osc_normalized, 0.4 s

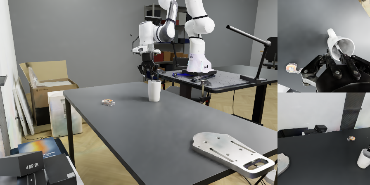R 491 72 141, -5 6 -100, -62 78 8, 31. Camera 1274 1206 417, -51 -82 -26, -85 53 0

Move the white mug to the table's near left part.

[-0.002, 0.002, -0.073, 0.002, 0.006, 0.002, 0.32]
